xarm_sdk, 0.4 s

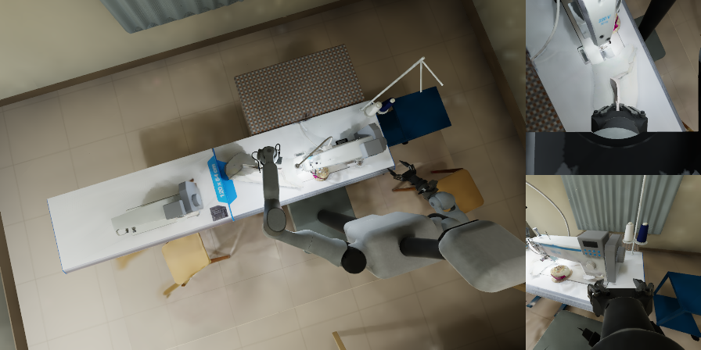R 296 -335 192, 79 21 -58, 25 -97 0, 89. L 510 399 128, -11 -4 -99, -90 43 8, 10. Camera 373 484 1447, 8 -2 -100, -30 -96 0
right.set_servo_cartesian([295.8, -335.2, 191.8, 179.9, -54.7, 14.7])
right.set_gripper_position(850)
left.set_servo_cartesian([510.0, 399.0, 127.8, 175.2, -4.9, -115.0])
left.set_gripper_position(94)

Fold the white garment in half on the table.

left.set_servo_cartesian([509.7, 398.3, 123.7, 175.2, -5.1, -115.0])
left.set_gripper_position(0)
